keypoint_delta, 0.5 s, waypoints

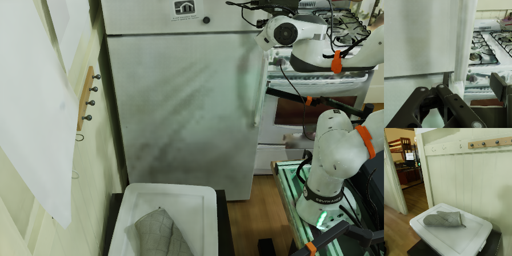R 314 653 1383, 8 34 94, 100 0 -9, 62. Camera 1460, 0 65 76, 100 0 0

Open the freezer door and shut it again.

R504500576493501500503501501
